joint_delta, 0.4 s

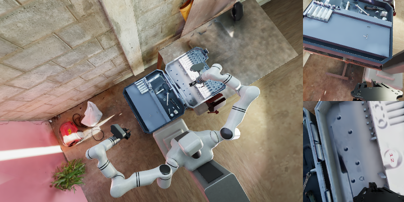R joints 63 46 -136 -72 -70 -86 216, 371 -297 71, 3 10 -99, -20 -97 -10, 3. L joints -43 -42 108 60 62 105 -109, 314 325 128, 1 -41 -91, -97 -24 10, 19. Camera 320 122 1086, 11 -6 -99, -51 -86 0

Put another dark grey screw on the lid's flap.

R389398504438505514629497 L500500500500500500500501
